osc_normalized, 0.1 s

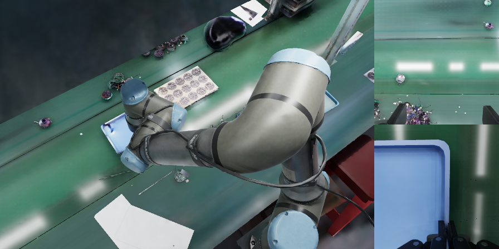R 549 -182 39, 4 0 -100, -100 0 -4, 6. L 380 376 443, 50 0 -87, -2 -100 -1, 88. Camera 35 -21 1023, 41 -29 -86, -57 -82 0

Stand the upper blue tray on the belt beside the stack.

[0.004, 0.002, -0.027, 0.000, 0.000, 0.000, 1.00, 0.000, 0.000, 0.000, 0.000, 0.000, 0.000, -1.00]
